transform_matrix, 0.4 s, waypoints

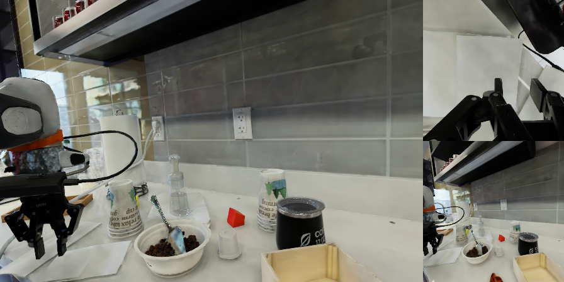R 256 -197 32, 1 0 -100, 57 82 1, 38. Camera -317 -127 281, 71 -70 -9, -70 -71 -7
matrix: -0.820 0.572 0.012 0.256 0.572 0.820 -0.001 -0.197 -0.011 0.006 -1.000 0.032; gripper: 0.038

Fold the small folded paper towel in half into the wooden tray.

matrix: -0.802 0.598 0.002 0.260 0.598 0.802 0.002 -0.199 0.000 0.003 -1.000 0.011
